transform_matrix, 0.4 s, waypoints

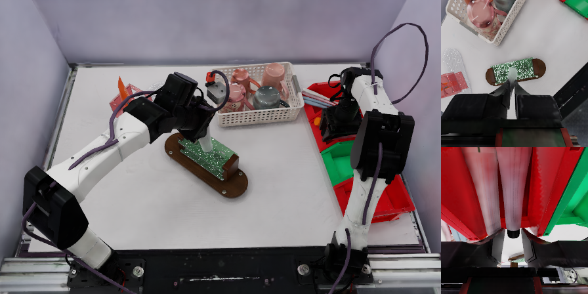R 411 -343 58, -1 -5 -100, -100 -4 1, 38. L 326 44 205, 45 -51 -73, -76 -65 -2, 10. Camera -173 2 946, 52 -1 -86, -1 -100 0
right matrix: 0.040 -0.999 -0.009 0.411 -0.998 -0.040 -0.051 -0.343 0.051 0.011 -0.999 0.058; gripper: 0.038
left matrix: 0.463 -0.761 0.454 0.326 -0.565 -0.649 -0.510 0.044 0.682 -0.021 -0.731 0.205; gripper: 0.010

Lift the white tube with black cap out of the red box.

right gripper: 0.037
left matrix: 0.519 -0.773 0.366 0.325 -0.626 -0.635 -0.454 0.041 0.583 0.006 -0.813 0.178; gripper: 0.000
